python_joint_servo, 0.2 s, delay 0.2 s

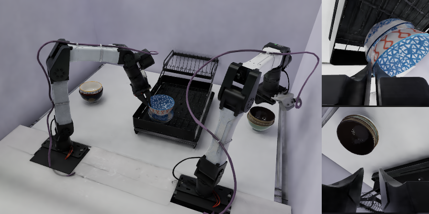R joints -23 108 108 -80 4 106, 378 -438 200, 14 -13 -98, -77 61 -19, 29. L joints -42 97 83 -57 7 -75, 244 15 155, 17 -31 -94, 49 -80 35, 5. Camera -584 -359 820, 75 29 -60, 36 -93 0
right.servo_j([-0.398, 1.889, 1.888, -1.398, 0.070, 1.848])
right.gripper.move(0.029)
left.servo_j([-0.730, 1.700, 1.448, -0.990, 0.116, -1.307])
left.gripper.move(0.005)

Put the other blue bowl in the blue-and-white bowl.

right.gripper.move(0.030)
left.servo_j([-0.734, 1.720, 1.445, -0.987, 0.120, -1.307])
left.gripper.move(0.000)
